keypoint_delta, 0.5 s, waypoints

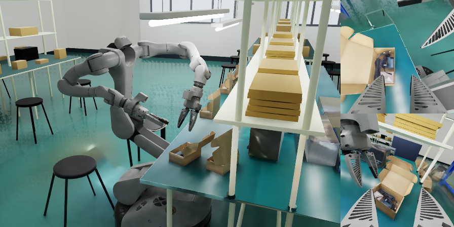R -32 612 1515, 88 36 -31, -21 -30 -93, 119. L 82 666 1594, -32 87 -38, -77 0 64, 68. Camera 814, 0 34 94, 100 0 0

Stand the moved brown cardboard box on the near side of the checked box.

done
